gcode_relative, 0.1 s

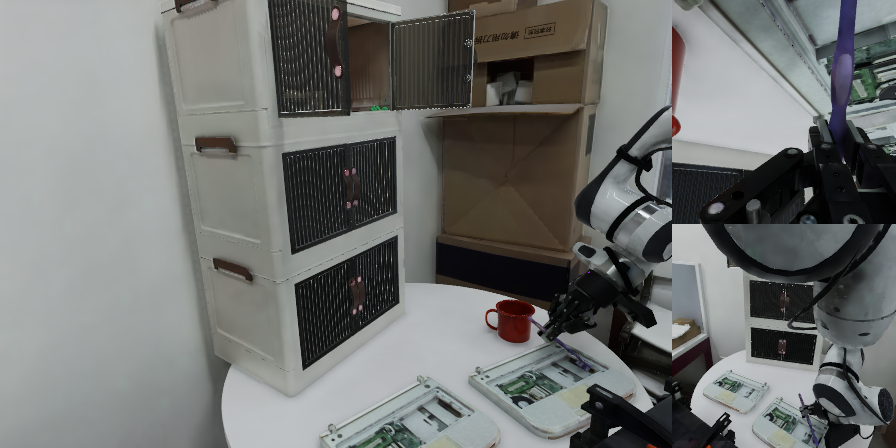R 445 -266 101, 38 60 -70, -83 56 3, 13. Camera 18 501 580, 82 -50 -26, -53 -84 -6

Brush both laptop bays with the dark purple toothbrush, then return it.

G91 G1 X-7.5 Y0.5 Z-0.3 A0.2 B0.0 C-0.1 S0.2
